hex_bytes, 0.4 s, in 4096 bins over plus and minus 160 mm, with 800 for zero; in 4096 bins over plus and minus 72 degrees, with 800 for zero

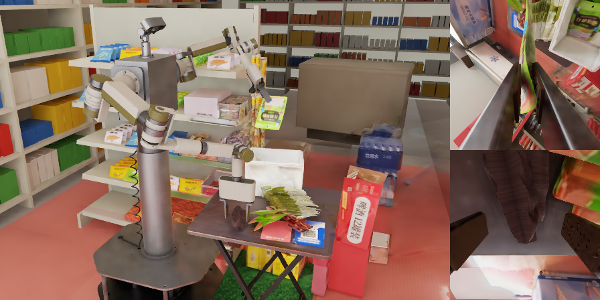R 50 853 1536, 1 100 1, 94 0 -34, 83. L 201 445 1899, 43 69 -58, 8 61 79, 10. Camera 909, 0 34 94, 100 0 0

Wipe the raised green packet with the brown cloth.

80880B4DF7FC801800014800800800800800800F0E
